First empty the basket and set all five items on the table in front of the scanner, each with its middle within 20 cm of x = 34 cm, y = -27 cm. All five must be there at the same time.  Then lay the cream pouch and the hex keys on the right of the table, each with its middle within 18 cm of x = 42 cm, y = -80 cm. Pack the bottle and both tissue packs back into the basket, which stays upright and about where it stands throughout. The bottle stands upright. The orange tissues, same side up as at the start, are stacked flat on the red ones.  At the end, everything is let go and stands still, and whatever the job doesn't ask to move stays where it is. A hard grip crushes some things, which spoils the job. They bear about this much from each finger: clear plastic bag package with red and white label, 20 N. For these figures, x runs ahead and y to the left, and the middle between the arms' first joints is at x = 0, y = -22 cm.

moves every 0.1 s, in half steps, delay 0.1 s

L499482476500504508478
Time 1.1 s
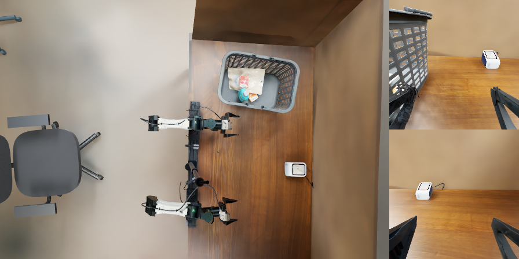C588 R577957141600505504504502400104 L581959264600508495496495400105

L498466452501510516478
L500414446503508526490
L504362458503500526500
L513330487503492524500
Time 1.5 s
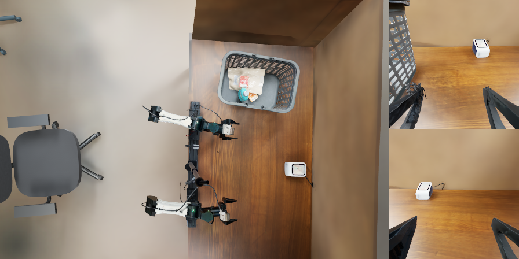C588 R577957141600505504504502400104 L580954253595529485485497401084

L521326511503488524500
L524334541503486524500
L529340557503488524500
L527376565501492520500
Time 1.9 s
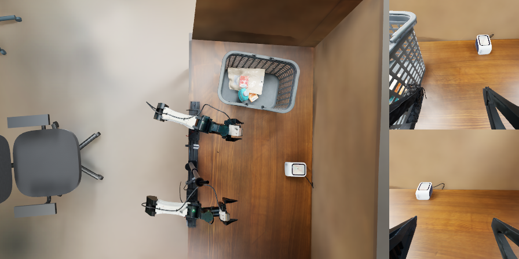C588 R577957141600505504504502400104 L581933258588547494494500400084

L527406557499500516500
L521434555501506516500
L518444535500510508500
L516454539500510506500
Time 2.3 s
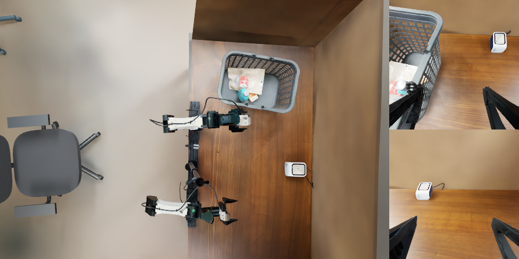C588 R577957141600505504504502400104 L585920272578562502503499400084

L514462551500508508500
L517462567502506510500
L517468569502508510500
L517478571502508510500
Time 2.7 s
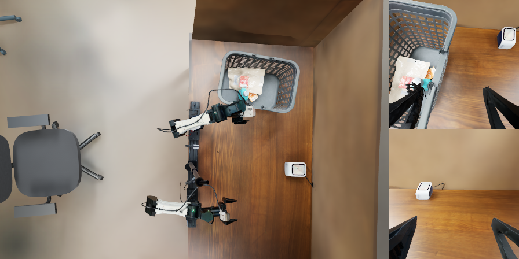C588 R577957141600505504504502400104 L586919284570572503506498400084

L517484571504508508500
L515486571504508506500
L513494569504508508500
L513500565504508506500
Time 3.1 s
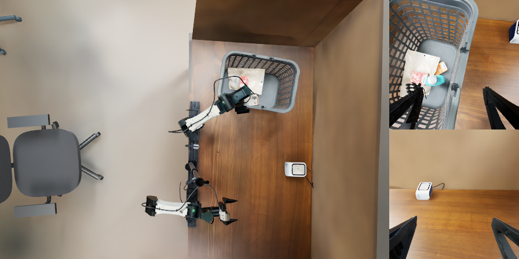C588 R577957141600505504504502400104 L587921298562579503508497400084

L512496549506510502500
L510496540506508502500
L509494532504508500500
L507496532504506500500
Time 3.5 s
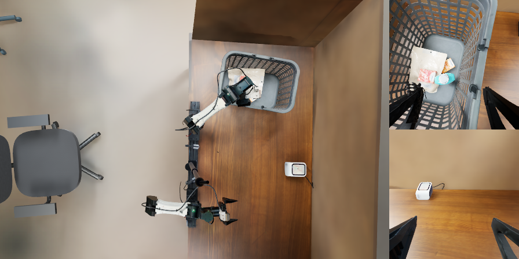C588 R577957141600505504504502400104 L588924305557582502506499400084

L507496528
L507492522504504498500
L507490518
L507490520502504498500
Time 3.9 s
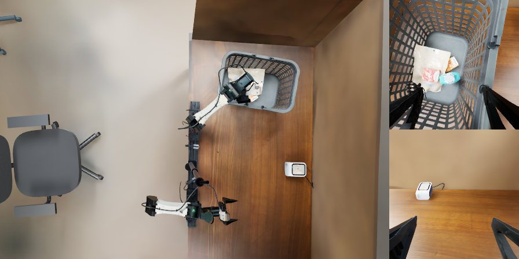C588 R577957141600505504504502400104 L588926309555583502505499400084

L507492520
L509494520502502498500
L507490514
L506486510
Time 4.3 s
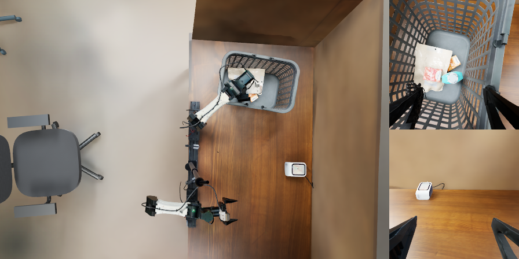C588 R577957141600505504504502400104 L589927311554584502505499400084

L506484508
L506484508
L506484508
L506484508
L506488504
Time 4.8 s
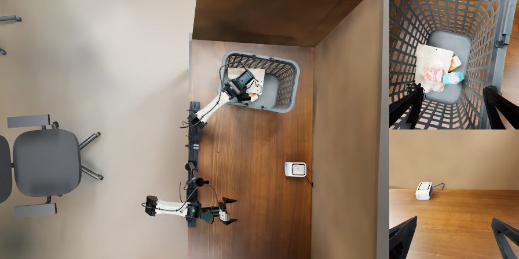C588 R577957141600505504504502400104 L589926312555584503505500400084

L504492502
L502496500
hold
hold
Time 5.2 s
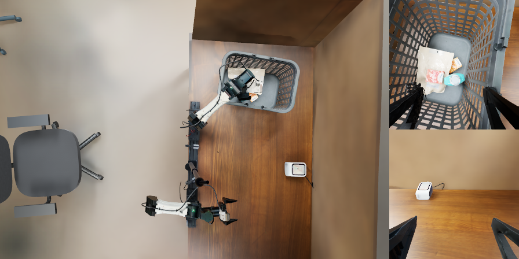C588 R577957141600505504504502400104 L589925312556583503504500400084

hold
L508528506500512502495
L515556513500524504495
L521578517498532506493
L516600505496534508493
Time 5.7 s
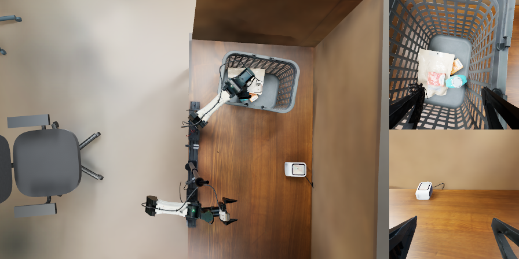C588 R577957141600505504504502400104 L591930315555583499497501400077

L514602493498534506493
L509600486500532504493
L505592480498526504493
L499586474498520506494
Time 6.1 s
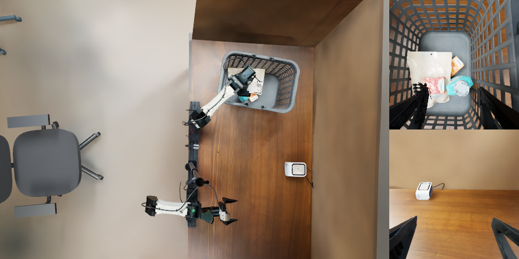C588 R577957141600505504504502400104 L594944315553584491482501402066

L497566472496514504500
L495556476498508504500
L497546482498506502500
L497542482
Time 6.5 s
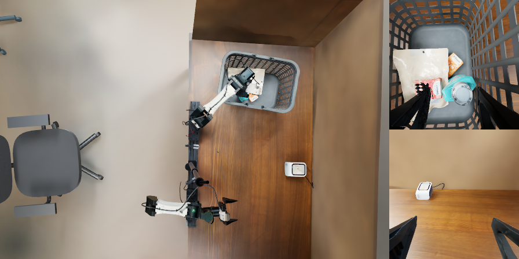C588 R577957141600505504504502400104 L594952314552585489478500402063

L497534482
L495532482
L495530482
L495524482
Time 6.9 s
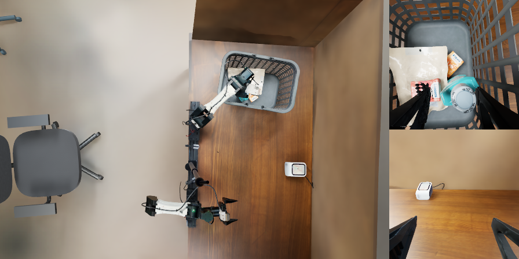C588 R577957141600505504504502400104 L594957314551585488478500403063

L497522482
L497524482
L495524482
L495520482500502502495
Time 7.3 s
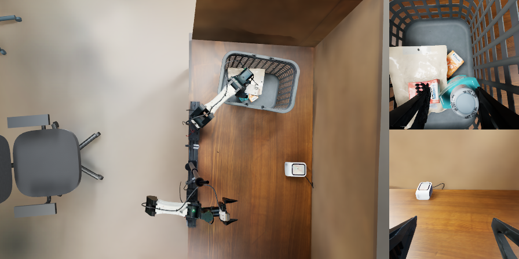C588 R577957141600505504504502400104 L594960314551585488478500403063

L495514482500502500495
L495510484500502500493
L495508484500502502493
L495506484500502502493
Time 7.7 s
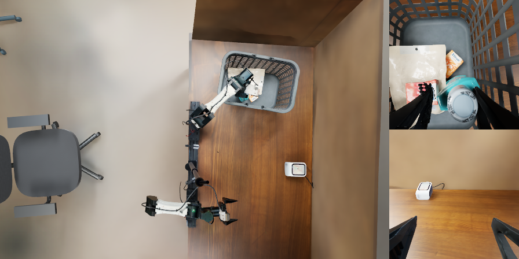C588 R577957141600505504504502400104 L594960314552585487477499403055

L495506486500502502493
L495506488500502502493
L496502492502500500493
L498502496502500500493
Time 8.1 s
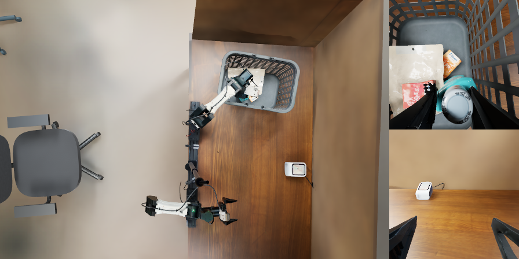C588 R577957141600505504504502400104 L593961312551585486476499403043

L498500500502500500493
L500500502500500500493
L500500502500500500493
L500500502500500500493
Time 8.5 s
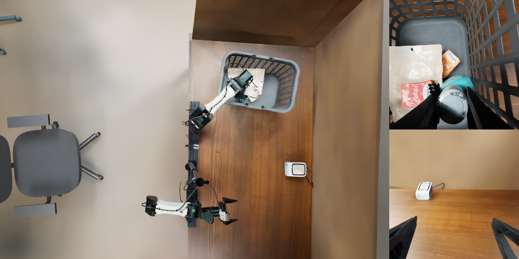C588 R577957141600505504504502400104 L593961312551585487476499403035

L500500502500500500495
L500500502500500500495
L500500502500500500506
hold
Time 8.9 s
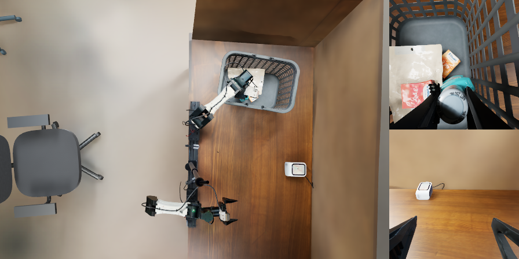C588 R577957141600505504504502400104 L593961312551585487476499403035

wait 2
L500476502
L500450502
L504402506
L517360511506500492500
L525338517509500486500
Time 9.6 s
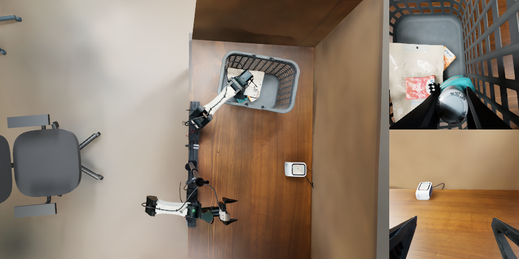C588 R577957141600505504504502400104 L591950311547587485477496403035

L527342515511500483500
L532350507513500477500
L538354498515500471500
L543354480516502465500
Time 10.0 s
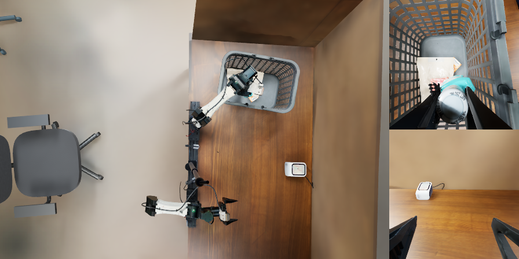C588 R577957141600505504504502400104 L594925313556583493477508403035

L546356466516504461500
L550364446514510461500
L549370432512514463500
L545402424507516472500
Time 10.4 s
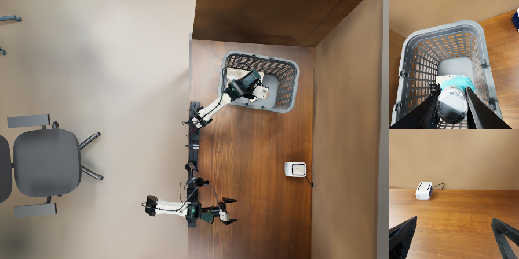C588 R577957141600505504504502400104 L602902306572570499475525406035

L536430422503516478500
L533448424501516484500
L526456445501512488500
L521464439499514488500
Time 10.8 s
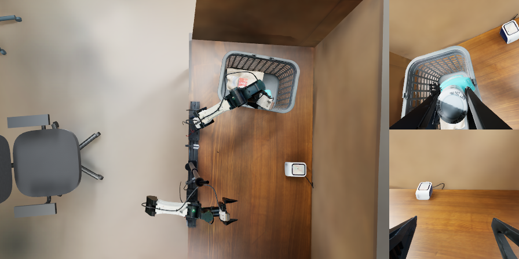C588 R577957141600505504504502400104 L607893294577563494468530410035

L521478429498516494500
L524484415496520496500
L524490413496522496500
L522498415496520500500
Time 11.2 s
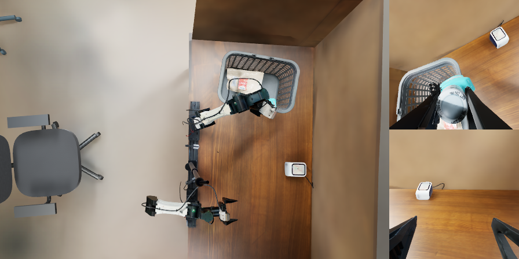C588 R577957141600505504504502400104 L611892282576563485458530414035

L524504415496520502500
L528518419496522506500
L529528425496522508500
L527532427496522510500
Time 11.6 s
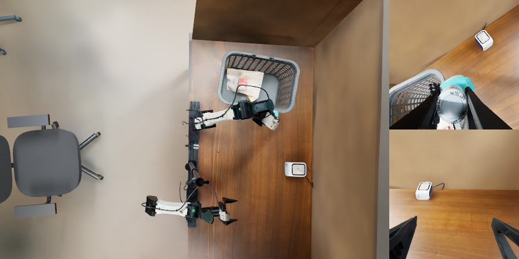C588 R577957141600505504504502400104 L614896268571566474446527420035

L527540429497522512500
L529550429499522514500
L529558433499522516500
L529560433499524516500
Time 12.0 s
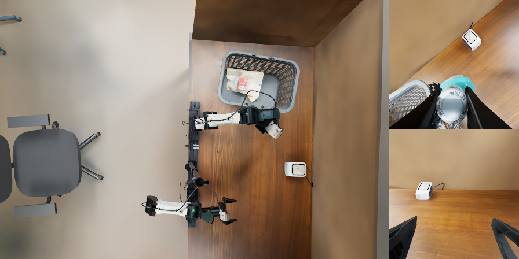C588 R577957141600505504504502400104 L618903257562571466435522427035

L531562435501524514500
L531562435501526514500
L529564433501526514500
L527564433499526514500
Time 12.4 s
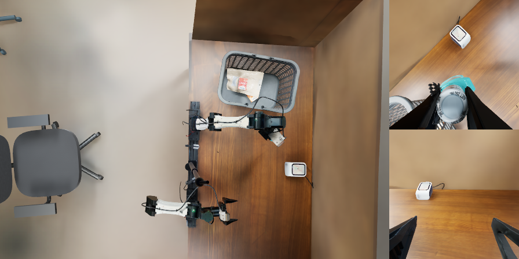C588 R577957141600505504504502400104 L622912249552576462427517434035

L525562433499526512500
L523562433498526510500
L523566431497526512500
L521568431497526512500
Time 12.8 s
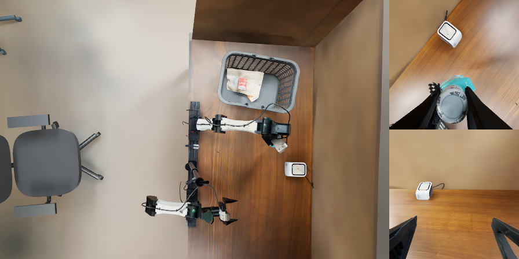C588 R577957141600505504504502400104 L626924239540581458418512444035

L521570431497526512500
L519570433496526510500
L517570433494526510500
L515574437494524510500
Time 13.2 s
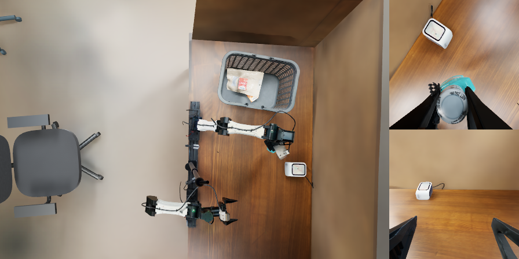C588 R577957141600505504504502400104 L629934232531584455412507452035

L511578439494524510500
L509580442494522510500
L506582446494520510500
L504580452494518508500
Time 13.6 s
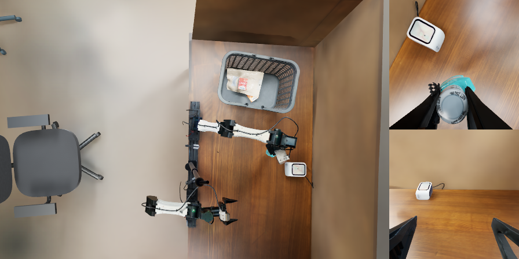C588 R577957141600505504504502400104 L633948224523585453408504462035

L500574458494516508500
L498560464494512508500
L495552472494510506500
L495544476492508504500
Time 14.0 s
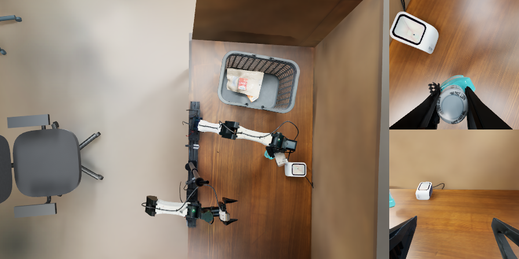C588 R577957141600505504504502400104 L634958221519586453406502466035

L491536480492506504500
L491524480492506504500
L491514482492506502500
L495510480492506500500
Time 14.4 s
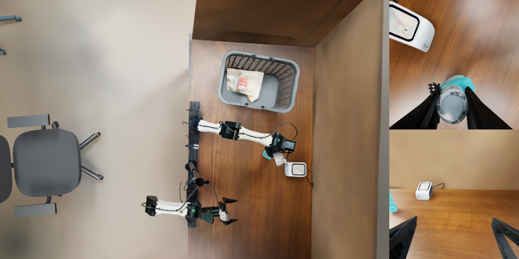C588 R577957141600505504504502400104 L634965220517587453406500467035

L493512482492504500500
L493510482492504500500
L491506482492504500500
L489500484492504502500
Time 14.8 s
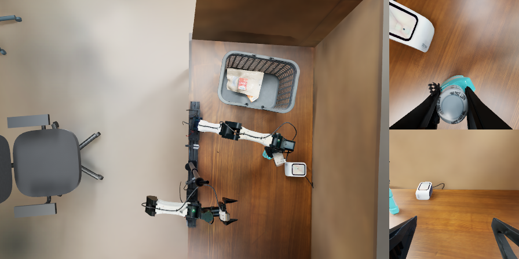C588 R577957141600505504504502400104 L634967220518586452406501467035

L489500484494504502500
L489500484494504502500
L489500484494504502500
L489500484494504502500
